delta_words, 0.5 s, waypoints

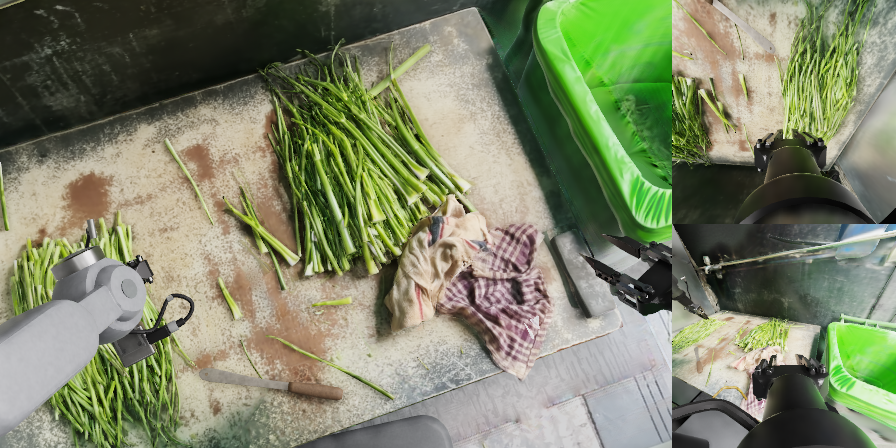R 356 947 290, -56 53 63, 76 1 66, 41. L -316 1061 283, -18 92 35, -88 0 -47, 19. Camera 1163, 0 95 32, 100 0 0

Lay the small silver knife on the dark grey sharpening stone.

R left 185 up 27 away 35 ccw 17 tipleft 2 close 3 L right 0 tipaway 0 close 1
